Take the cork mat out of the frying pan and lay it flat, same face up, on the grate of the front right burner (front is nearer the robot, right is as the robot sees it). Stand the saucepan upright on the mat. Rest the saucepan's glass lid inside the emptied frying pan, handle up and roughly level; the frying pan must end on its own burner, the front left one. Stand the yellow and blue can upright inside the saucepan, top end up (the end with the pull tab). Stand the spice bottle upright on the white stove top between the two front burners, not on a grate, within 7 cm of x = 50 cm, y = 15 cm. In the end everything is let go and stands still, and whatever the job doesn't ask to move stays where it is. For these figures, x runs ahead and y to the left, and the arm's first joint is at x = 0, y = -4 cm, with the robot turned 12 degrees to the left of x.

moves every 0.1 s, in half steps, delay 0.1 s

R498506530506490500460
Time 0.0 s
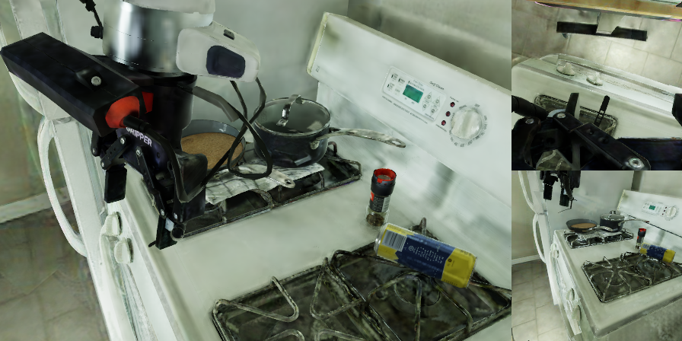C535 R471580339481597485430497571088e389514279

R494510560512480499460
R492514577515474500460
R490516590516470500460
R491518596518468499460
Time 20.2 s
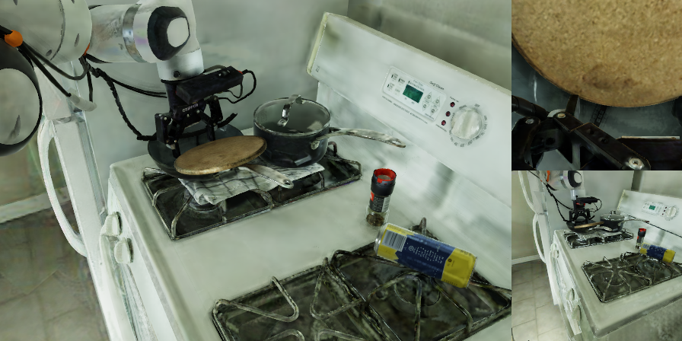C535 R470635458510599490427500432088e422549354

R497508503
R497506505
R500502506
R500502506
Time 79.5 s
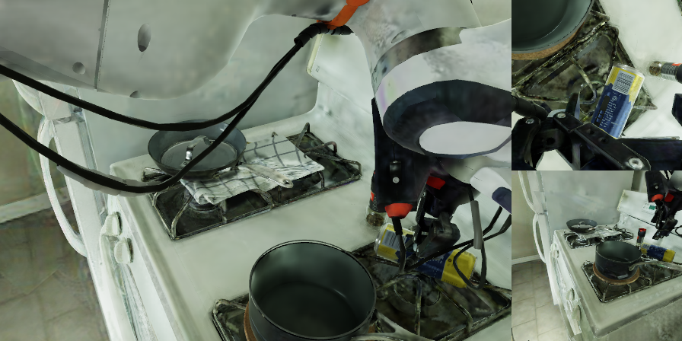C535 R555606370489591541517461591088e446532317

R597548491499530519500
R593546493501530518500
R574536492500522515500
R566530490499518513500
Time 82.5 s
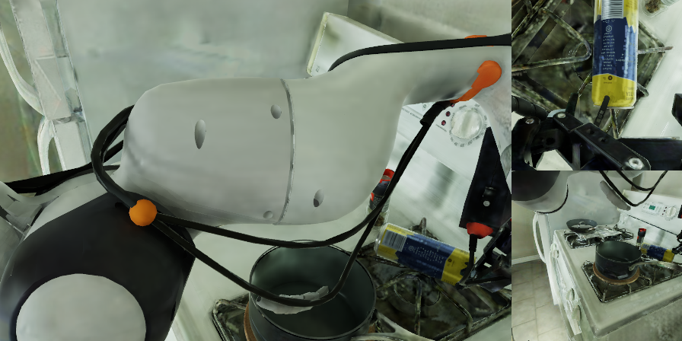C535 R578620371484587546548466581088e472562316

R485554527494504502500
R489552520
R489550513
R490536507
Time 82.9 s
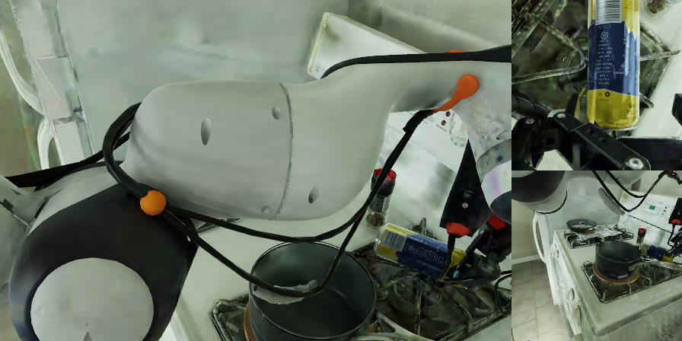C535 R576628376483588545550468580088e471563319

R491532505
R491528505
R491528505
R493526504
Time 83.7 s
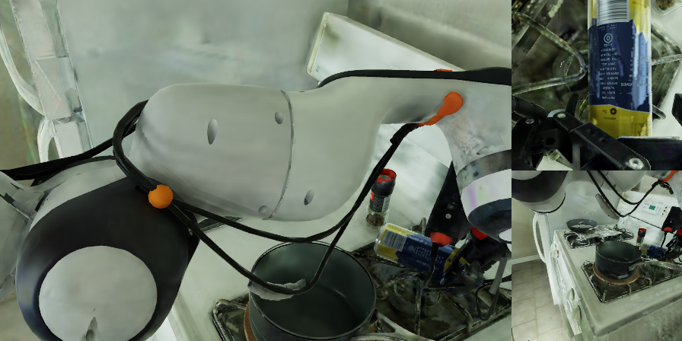C535 R575634379483588545552469580088e470564321

R494516500
R495512497
R497508497
R496506495
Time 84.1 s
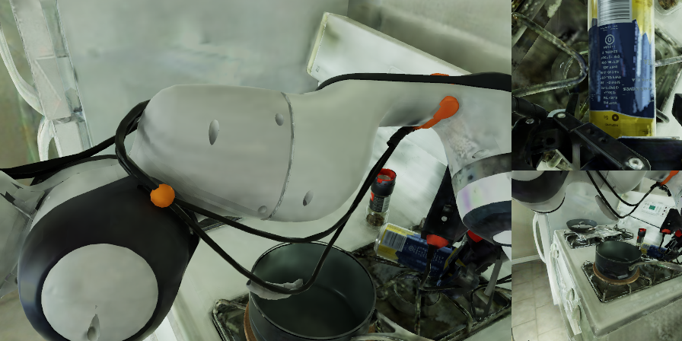C535 R575636379483588545552469580088e470564322

R496506495
R496506495
R495502497
R495498497
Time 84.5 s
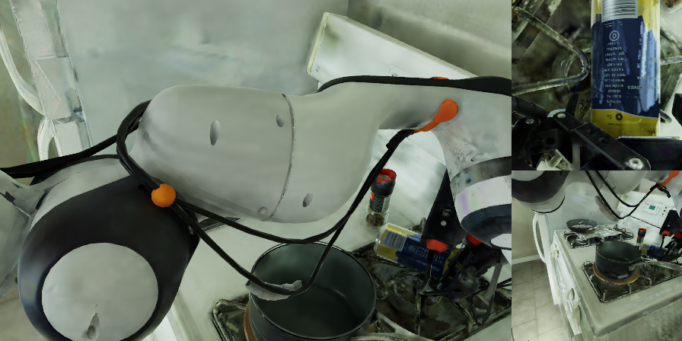C535 R575637379484588545550468581088e470564322

R495494497
R495492497
R497492497
R497496497
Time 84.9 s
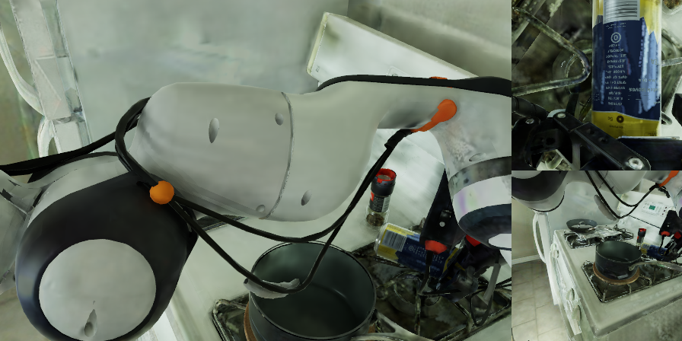C535 R574637379484588545550468581088e470563322

hold
hold
hold
hold
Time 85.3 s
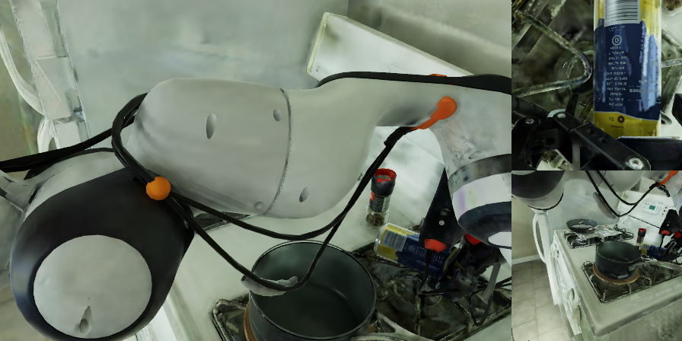C535 R574636379484588544550469581088e469562322

hold
hold
R502500499498500501460
R502500499498500501460
R502500501498500501460
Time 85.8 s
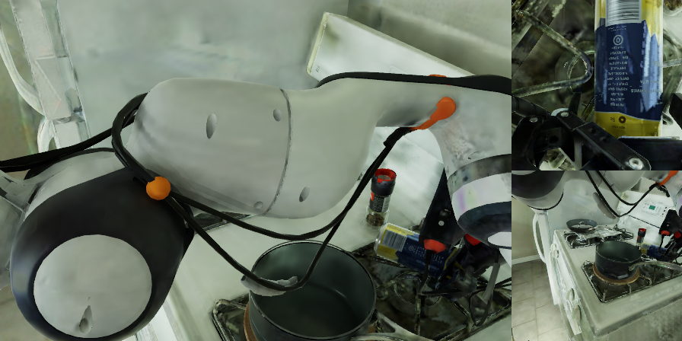C535 R574637379484588544550469581075e469562322

R502500501500500500460
R502498501500500500460
R502498501500500500460
R502500501500500500460
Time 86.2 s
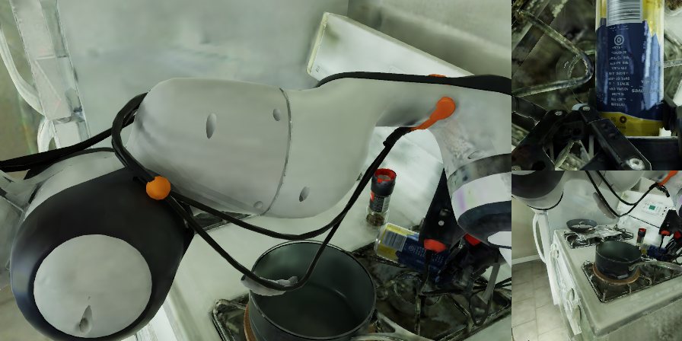C535 R574637379484588544550469581057e469562322

R502500501500500500460
hold
hold
hold
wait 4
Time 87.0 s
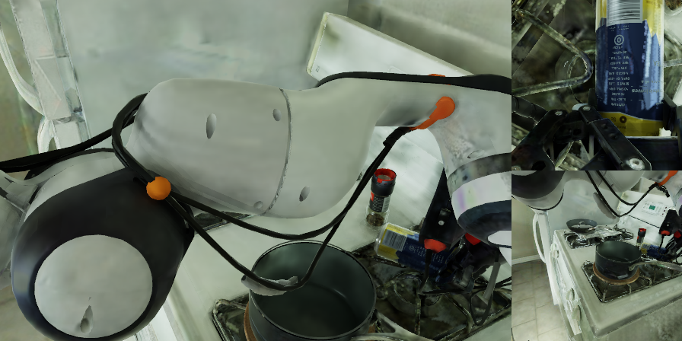C535 R574637379484588544549469581057e469562322

hold
R493474496
R481446491
R471422485
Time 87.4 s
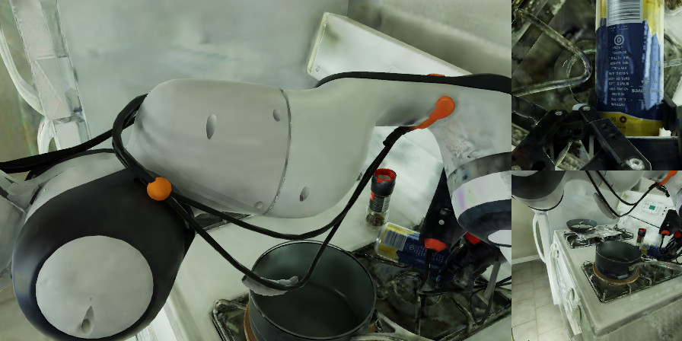C535 R574636379484589544549469581057e469561322

R461404480499500498490
R452400478494498485490
R445406476489496474490
R438416480485494463490
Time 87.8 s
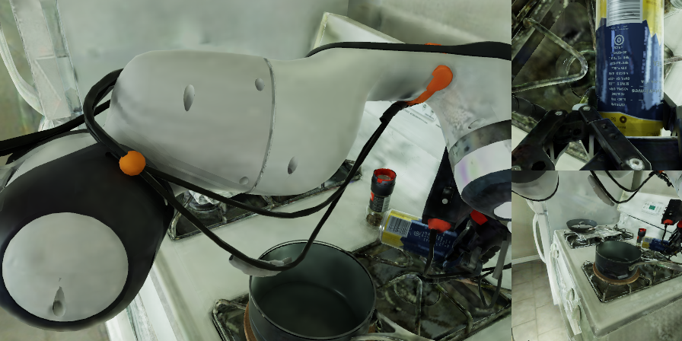C535 R574624377490591540547468583057e463553322

R432424480484492459490
R425432475486490456490
R421436468486488456490
R419440464486486456490
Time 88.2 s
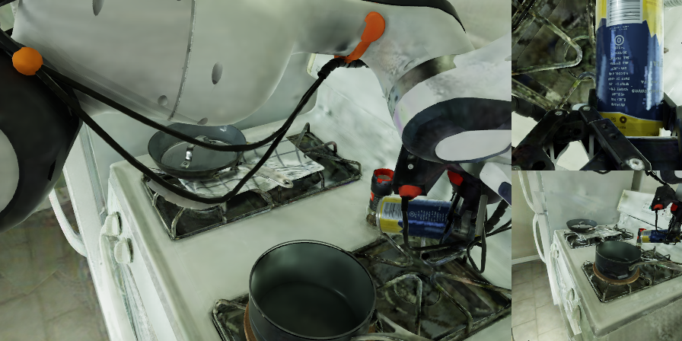C535 R571612376512595530537468587057e449538324

R419442462486486458490
R419442464486486458490
R422444468488486458490
R421444470488486458490
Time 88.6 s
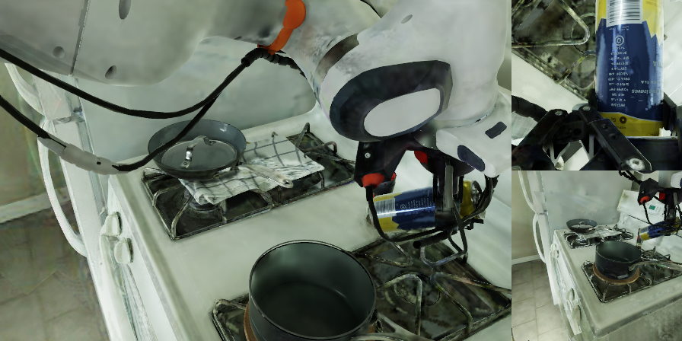C535 R567602373534592520524471593057e434526319

R422446474488486458490
R420448475488486458490
R417452478491484459490
R411458479491484459490
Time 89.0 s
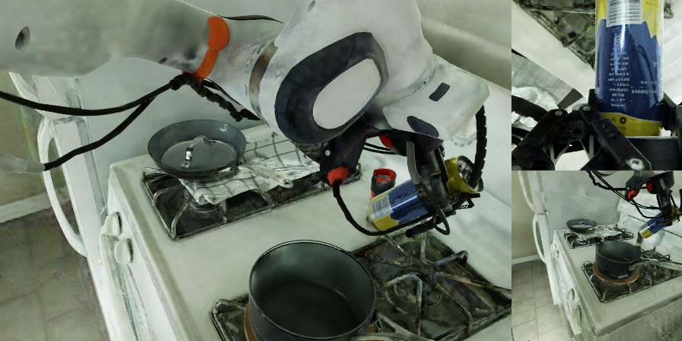C535 R563592369556582511514478597057e424518308

R407462478493482460490
R400468478493482460490
R409480488499482473490
R403482488496482472490
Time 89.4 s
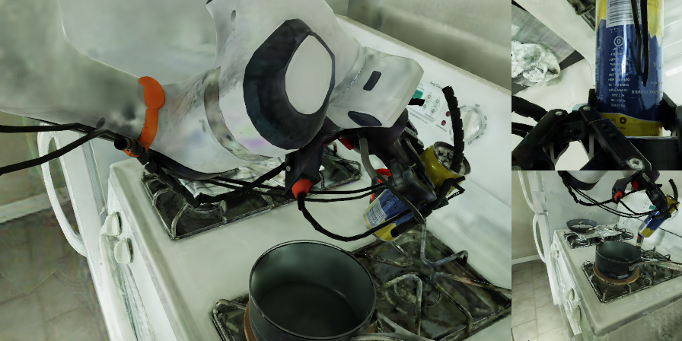C535 R555586364572569506506484599057e418515295

R395484482493480469490
R383488475490482465490
R394496476493484475490
R388496471491486474490
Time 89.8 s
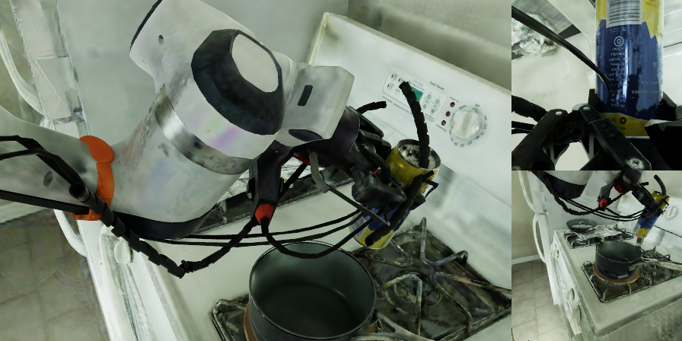C535 R546584361583555507499489599057e411514284

R385494466488486470490
R394496471489488474490
R396508471489488476490
R403518471489488476490
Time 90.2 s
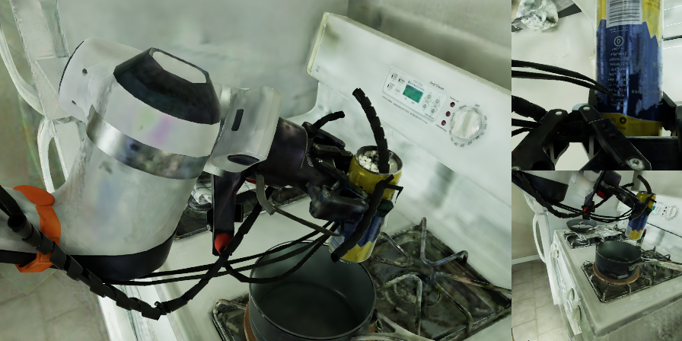C535 R536582356590543507494495600057e404514276

R419544479491490484490
R434566487493492491490
R449582496495494497490
R459588501496494499490
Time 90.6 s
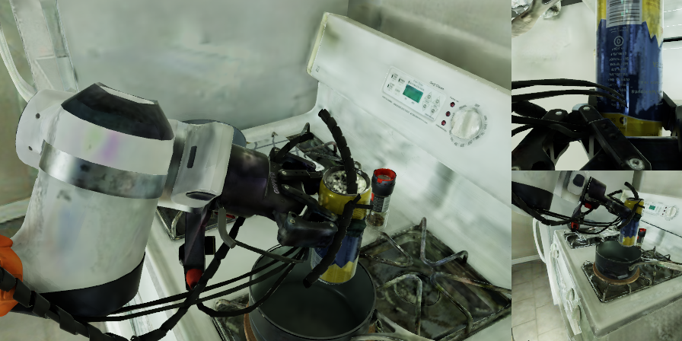C535 R530589353593537508493498600057e400515272

R466586505496494499490
R470582511496494501490
R472572512496494501490
R475552513496494501490
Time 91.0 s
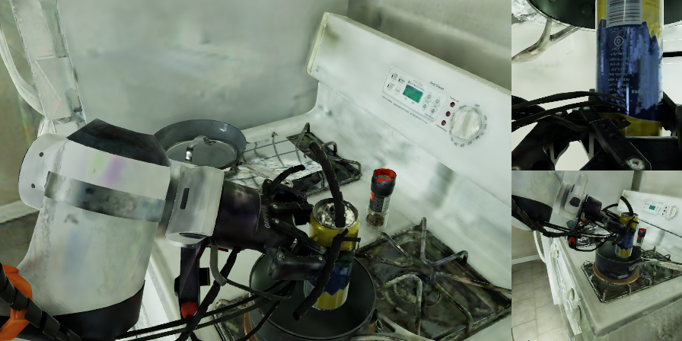C535 R529599352593536507493498600057e402514275

R474544511496492501490
R474540509496492501490
R473540508496494501490
R473540508497494503490
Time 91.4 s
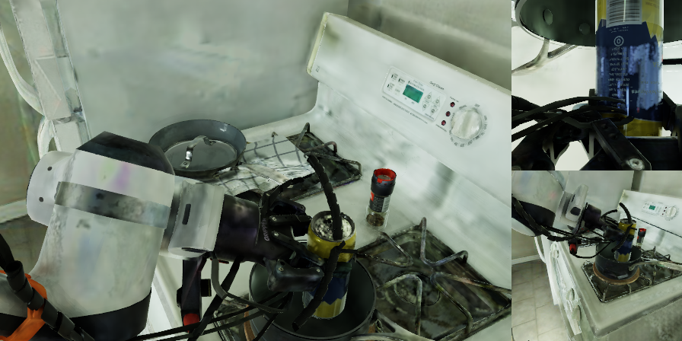C535 R529603352593536508493498600057e405514278

R473540508497494503490
R473538508497494503490
R472538506496494501490
R472534506496494501490
